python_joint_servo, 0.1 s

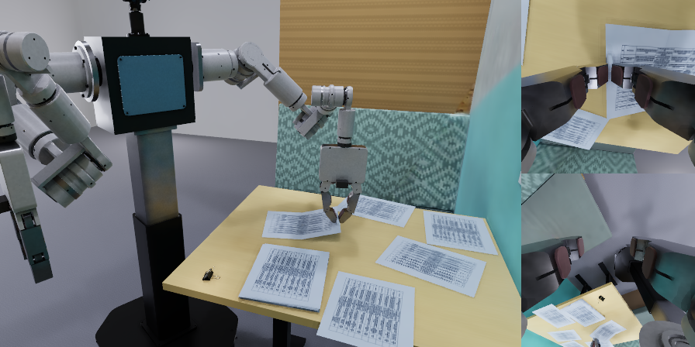R joints 154 -107 -62 -99 121 -143 -142, 356 -437 201, 0 2 -100, -100 3 0, 101. L joints -118 -52 128 -112 -49 107 1, 460 483 45, 0 0 -100, -75 -66 0, 16. Torso joints 314. Base. Head 16 52. Camera 1218 -512 672, -72 60 -34, 64 77 0
right.servo_j([2.682, -1.874, -1.081, -1.733, 2.112, -2.489, -2.474])
right.gripper.move(0.101)
left.servo_j([-2.064, -0.907, 2.242, -1.958, -0.860, 1.867, 0.011])
left.gripper.move(0.016)
torso.move(0.314)
base.move(0.000, 0.000, 0.000)
head.move(0.286, 0.899)

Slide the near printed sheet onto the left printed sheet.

left.servo_j([-2.053, -0.861, 2.202, -1.980, -0.895, 1.873, 0.034])
left.gripper.move(0.015)
base.move(0.000, 0.000, 0.001)
